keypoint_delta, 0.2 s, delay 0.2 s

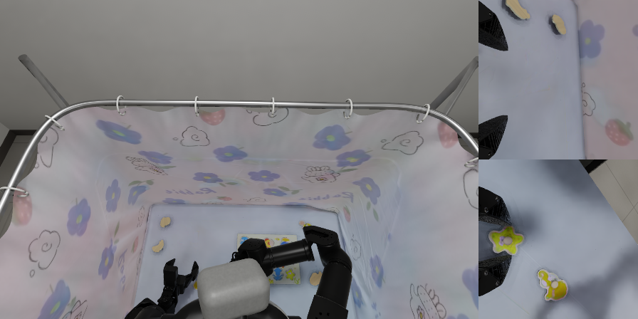R -73 1318 76, -34 88 -33, -70 0 71, 42. L -252 1256 177, 9 64 76, 99 0 -12, 88. Camera 1343, 0 87 49, 100 0 0

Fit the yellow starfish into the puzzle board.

R501503501473501530532502470 L500500500504500500495500501
